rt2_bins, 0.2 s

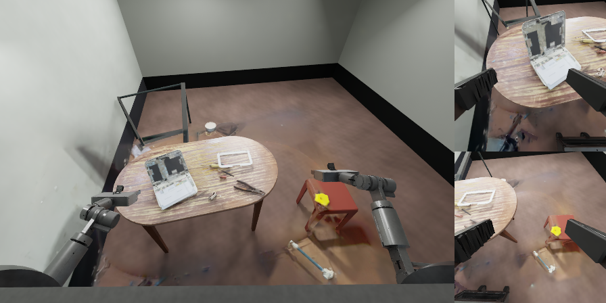R 698 -493 332, 71 3 -70, 2 -100 -2, 96. L 621 523 279, 72 -1 -69, -1 -100 0, 96. Base. Camera 60 0 1162, 69 1 -72, 0 -100 -1

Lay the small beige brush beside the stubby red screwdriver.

0 128 128 128 128 128 128 0 128 128 128 128 128 128 1 135 132 125
